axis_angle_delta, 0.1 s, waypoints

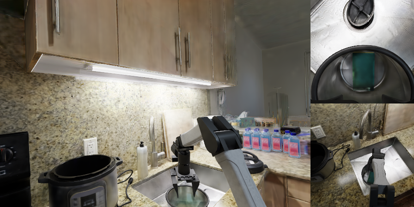R 369 -188 150, 15 -14 -98, -68 -73 0, 74. Camera -46 402 576, 71 -71 1, -71 -71 -4

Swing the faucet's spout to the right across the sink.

position: -0.1 0.6 8.1; rotation: -0.70 -0.70 0.11 3.4; gripper: 7.4
